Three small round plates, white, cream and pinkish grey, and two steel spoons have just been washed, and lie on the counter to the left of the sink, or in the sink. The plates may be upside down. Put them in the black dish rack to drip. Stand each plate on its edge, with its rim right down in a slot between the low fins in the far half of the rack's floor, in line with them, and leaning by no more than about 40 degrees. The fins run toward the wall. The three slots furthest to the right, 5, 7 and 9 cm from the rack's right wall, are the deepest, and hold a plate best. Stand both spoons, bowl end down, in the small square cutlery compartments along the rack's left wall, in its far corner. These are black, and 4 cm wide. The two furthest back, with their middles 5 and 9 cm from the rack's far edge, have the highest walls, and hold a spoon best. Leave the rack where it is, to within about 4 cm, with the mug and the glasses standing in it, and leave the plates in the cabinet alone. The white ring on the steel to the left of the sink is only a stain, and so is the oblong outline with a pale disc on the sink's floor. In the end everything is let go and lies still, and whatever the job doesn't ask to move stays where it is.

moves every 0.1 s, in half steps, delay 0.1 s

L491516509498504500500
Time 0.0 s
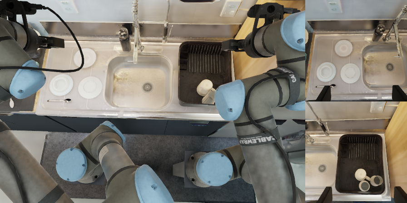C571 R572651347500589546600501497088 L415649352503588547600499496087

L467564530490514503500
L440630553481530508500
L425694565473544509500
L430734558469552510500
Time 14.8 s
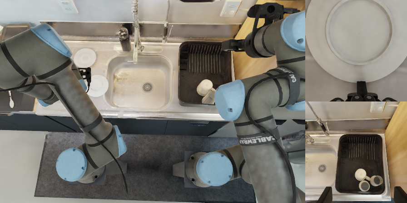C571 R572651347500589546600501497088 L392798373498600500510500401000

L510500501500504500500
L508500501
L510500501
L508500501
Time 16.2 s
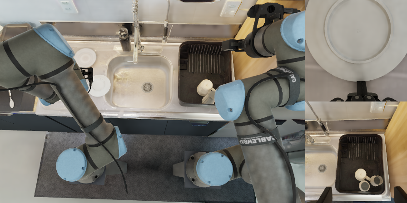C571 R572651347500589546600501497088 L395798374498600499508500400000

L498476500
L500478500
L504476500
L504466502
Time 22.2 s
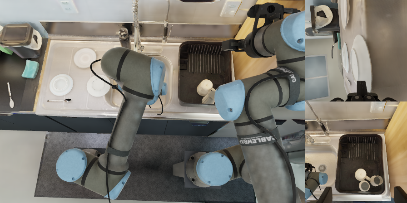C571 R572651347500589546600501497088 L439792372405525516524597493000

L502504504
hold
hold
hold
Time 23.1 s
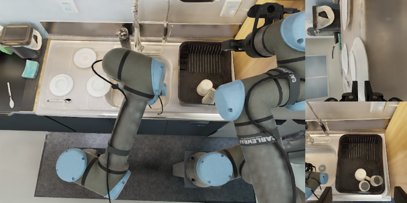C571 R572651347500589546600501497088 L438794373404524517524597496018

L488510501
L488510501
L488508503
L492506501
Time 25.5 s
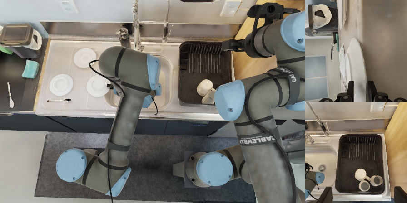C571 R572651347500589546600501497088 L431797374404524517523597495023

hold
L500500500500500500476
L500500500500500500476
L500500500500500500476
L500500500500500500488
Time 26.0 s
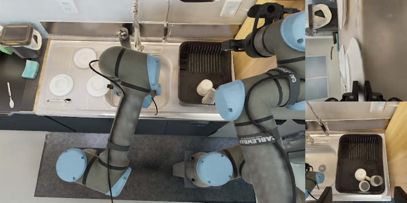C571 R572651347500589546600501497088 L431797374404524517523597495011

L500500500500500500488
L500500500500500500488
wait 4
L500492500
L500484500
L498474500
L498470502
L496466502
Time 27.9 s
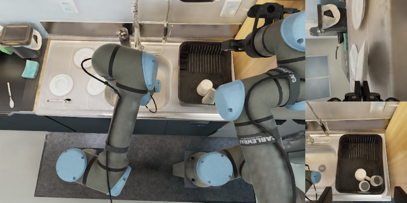C571 R572651347501589546600501497088 L429784374404524517523597495006

L494466503
L494466503
L496466502
L496466502
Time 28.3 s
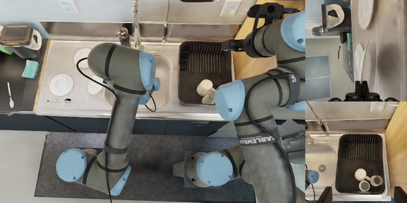C571 R572651347501589546600501497088 L428778374404524517523597495004

L494466503
L496476502
L498488500
hold
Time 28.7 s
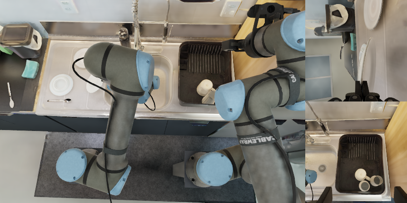C571 R572651347501589546600501497088 L427773374404524517523597495004

hold
L500496502
L500496502
hold
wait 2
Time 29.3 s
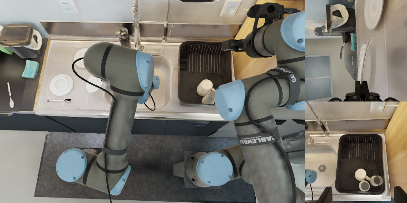C571 R572651347501589546600501497088 L427773374404524517523597495004

L506498499498502500495
L520492496486508504495
L539482491473518509495
L559472485458528517495
L576464479446536522495
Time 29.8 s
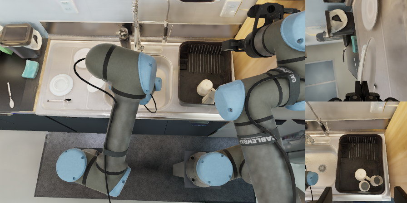C571 R572651347501589546600501497088 L432771373405522521519597483004

L588460474437540528495
L593456467433542534495
L596456463432544540495
L596456459433544544495
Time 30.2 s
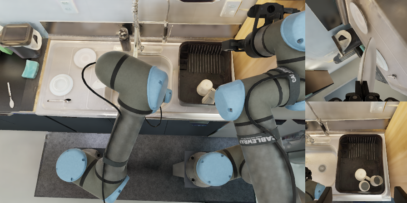C571 R572651347501589546600501497088 L447763368409516537492583445004

L594458457435542544495
L585460456443538545495
L576464457451536542495
L562470463460530537495
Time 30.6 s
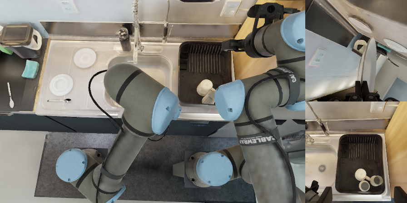C571 R572651347501589546600501497088 L464755360417510555455548425004

L545478471467522530495
L528488483480512518495
L511496493491506509495
L504500498
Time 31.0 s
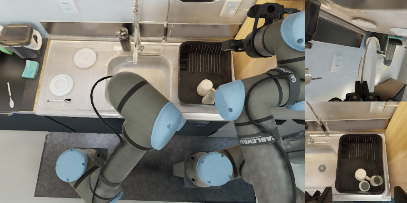C571 R572651347501589546600501497088 L472752356424508564439525425004

hold
hold
hold
L502500500
L506498499498498498495
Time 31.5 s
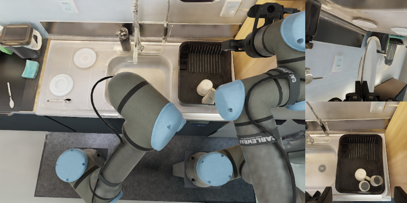C571 R572651347501589546600501497088 L472752355424507564439524425004

L514494502495494495495
L523488505491492489495
L533484508488490485495
L543482509484492482495
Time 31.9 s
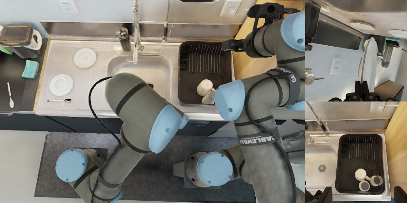C571 R572651347501589546600501497088 L475751356422513561443524422004

L558480511481494478495
L570480514479500474495
L582476517476504471495
L597472519474512469495
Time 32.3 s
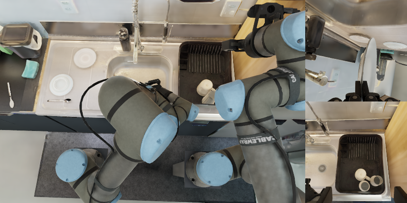C571 R572651347501589546600501497088 L485747358424532556448521417004

L611462521474518467495
L622454524474526465495
L630444523478532466495
L632434523480538468495
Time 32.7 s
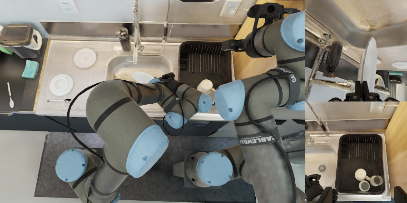C571 R572651347501589546600501497088 L506741362440556557442519421004

L633426519487542471495
L627418517491542473495
L616416513495542476495
L602418508498538480495
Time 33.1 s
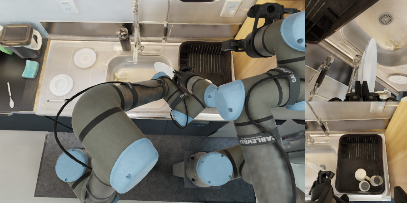C571 R572651347501589546600501497088 L529727365468570564427524436004

L583428504500532484495
L563442503501524488495
L538462502501516494495
L518480500502508498495
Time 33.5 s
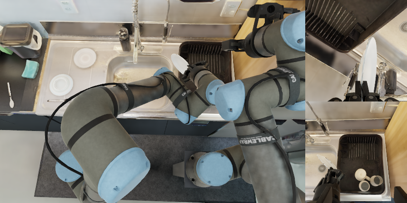C571 R572651347501589546600501497088 L544716366487573567419531451004

L506492499
L500496502
hold
hold
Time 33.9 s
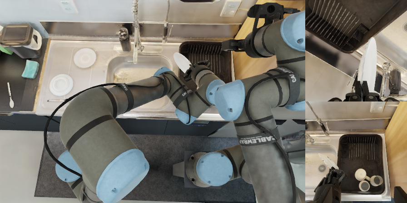C571 R572651347501589546600501497088 L545714366489572568418532453004

hold
L511502505498502500495
L537514520494512501495
L577532539486524504495
L612550559483538506495
L637562571481548508495
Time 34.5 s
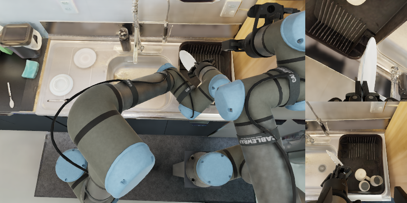C571 R572651347501589546600501497088 L554717370495576565413529460004

L648572577483558506495
L652574579485562506495
L646574576488562503495
L631570567492558503495
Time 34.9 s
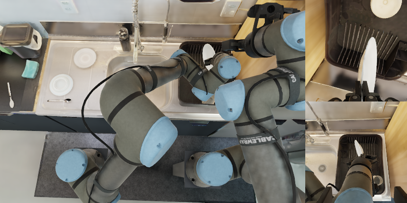C571 R572651347501589546600501497088 L581729384514582555403523491004

L607564556496550500495
L582548543498540500495
L551532526498526498495
L521516512498512500495
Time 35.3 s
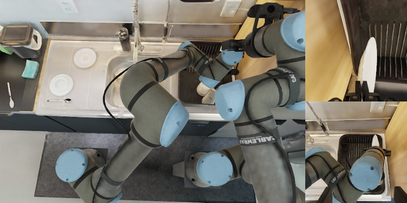C571 R572651347500589546600501497088 L600739394529584546405522520004

L504508504
L500504500
L500504500
L500506500
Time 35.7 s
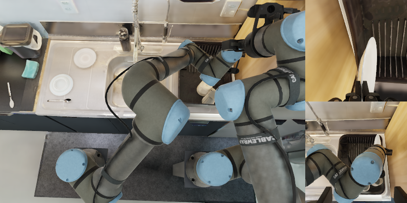C571 R572651347500589546600501497088 L602740395531584545405523523004

L500506498
L500504498
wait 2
L500514500
L500524500502498500495
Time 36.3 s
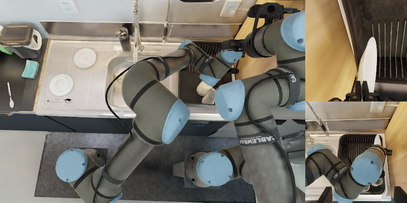C571 R572651347500589546600501497088 L602741395531584545405522523004

L500532498
L500530498
L500528498
L500526498
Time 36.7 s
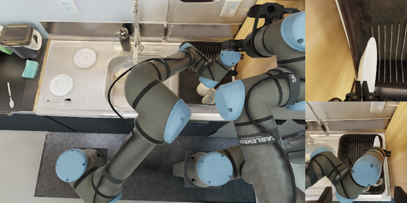C571 R572651347500589546600501497088 L602745395531584546405522522004

L500520498
L500518498
L500518500
L500518500
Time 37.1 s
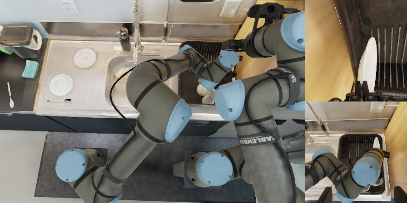C571 R572651347500589546600501497088 L602749395531584546405522522004

L500516500
L500512500
L500512500
L500512500
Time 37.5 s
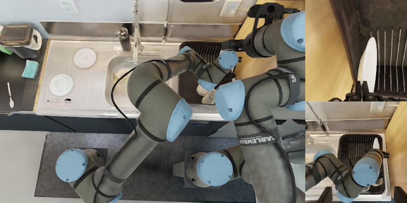C571 R572651347500589546600501497088 L602752395530584546405522522004

L500512500
L500510500
L500508500
L500506500
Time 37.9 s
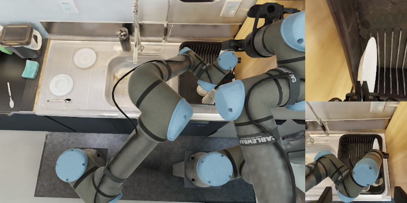C571 R572651347500589546600501497088 L602754395530584546405522522004

L500506500
L500506500
L500508500
L500508500
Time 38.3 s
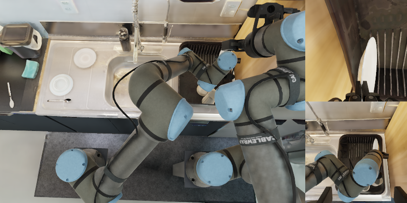C571 R572651347500589546600501497088 L602755395530584546405522522004

L500506500
L500506500
L500506500
L500508500
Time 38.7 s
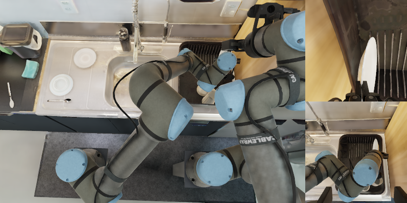C571 R572651347500589546600501497088 L602756395530584546405522522004

L500506500
L500506500
hold
hold
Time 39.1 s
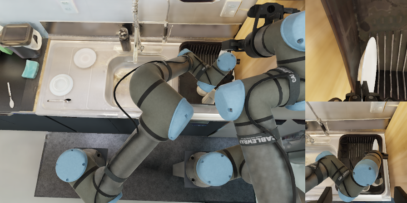C571 R572651347500589546600501497088 L602757395530584546405522522004

hold
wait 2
L500500500502500500519
L500500500502500500519
L500502500500500500519
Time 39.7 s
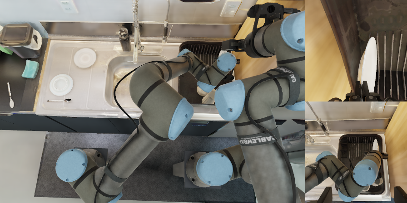C571 R572651347500589546600501497088 L602757395531583546405522522009

L500504498498500500509
hold
hold
hold
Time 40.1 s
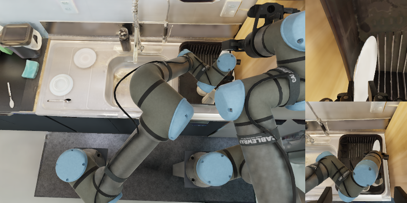C571 R572651347500589546600501497088 L602757394531584546405522522023

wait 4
L500498500
hold
L495488495
L493478489
L490470483
L490468483
L492470483
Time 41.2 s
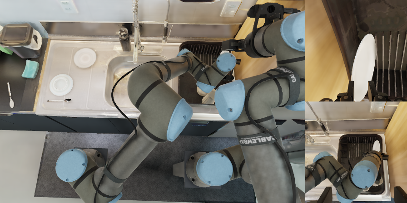C571 R572651347500589546600501497088 L600754393530584546405522522023

L492470483
L494478487
L497488492
L502496496
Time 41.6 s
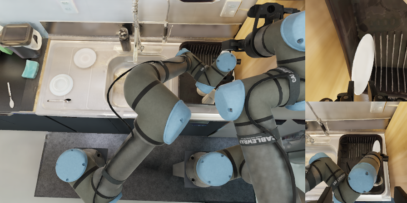C571 R572651347500589546600501497088 L599749391530583546405522522023

L502498498
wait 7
L488502503502494498500
L453508514503480494500
L402516526506460485500
L353520531510442479500
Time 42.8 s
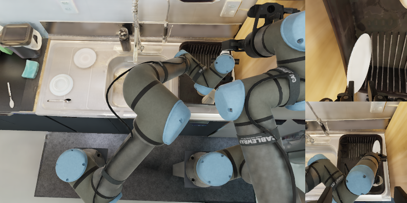C571 R572651347500589546600501497088 L594750391529582549404525515023

L320516525513430472500
L302508513514426468500
L301498499514430464500
L315490487514438466500
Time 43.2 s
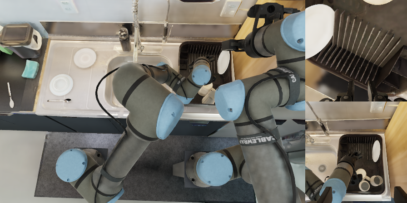C571 R572651347500589546600501497088 L561752395518573566412542478023

L349486483513450472500
L402490485510466483500
L455496493505484491500
L488500499
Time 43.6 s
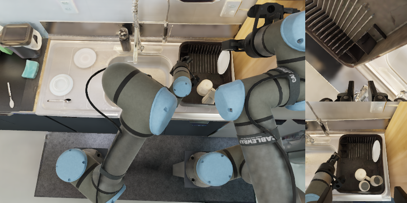C571 R572651347501589546600501497088 L537750392509566575429557458023

hold
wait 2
L452530506496490498500
L339596505489462495500
L206666482483428490500
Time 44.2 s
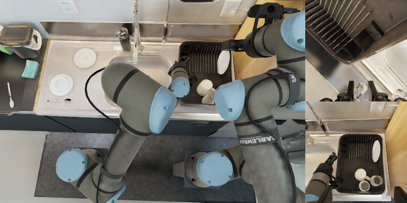C571 R572651347501589546600501497088 L531753393505566575433558454023

L272626476489444493500
L260616442489438491500
L265600415491436491500
L298586425491444493500
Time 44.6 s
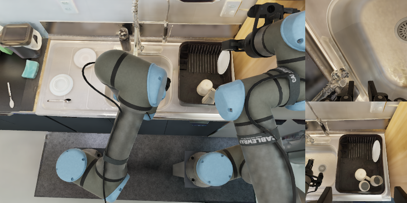C571 R572651347501589546600501497088 L485777386481572567460556428023

L395540448496470496500
L465512480498490498500
L472512483498492498500
hold
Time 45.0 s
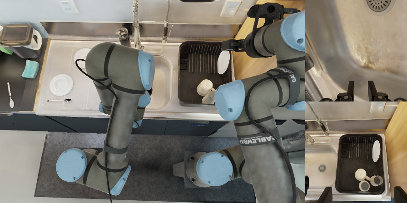C571 R572651347501589546600501497088 L463785377470575559478555419023

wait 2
L480502520506490497500
L424506571519466488500
L344508629538438479500
L273510655553418472500
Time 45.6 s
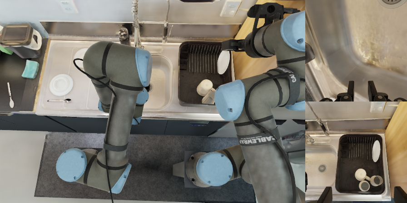C571 R572651347501589546600501497088 L455786385465572560491562422023

L238508639557412473500
L250508600554422478500
L321506555537448488500
L416504520518476496500
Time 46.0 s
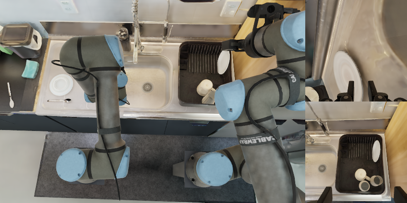C571 R572651347501589546600501497088 L411787408444558560536581454023

L480500502504494500500
hold
hold
hold
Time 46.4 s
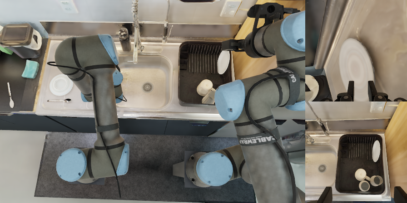C571 R572651347501589546600501497088 L405787410441556559539583461023

hold
L500510500
L500516500
L500520502
L498516502
L498514502
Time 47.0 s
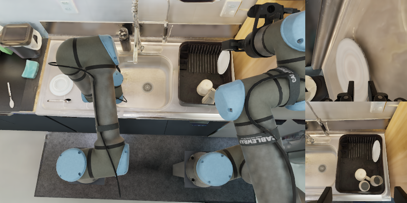C571 R572651347501589546600501497088 L405790410441556558539583460023

L496512502
L496512504
L495510505
L496508504
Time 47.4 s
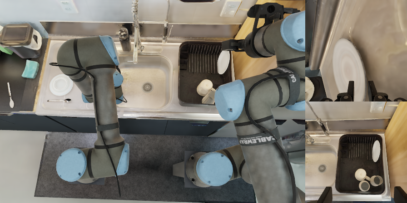C571 R572651347501589546600501497088 L404792410441556559539583460023

L494508503
L496506504
L495504505
L495502505
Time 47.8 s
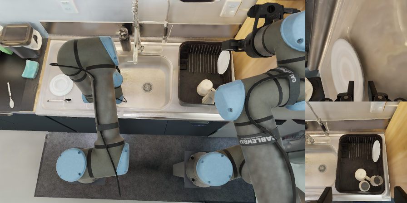C571 R572651347501589546600501497088 L404794411441556559539583460023

L495502505
L495500505
L495500505
L495500505
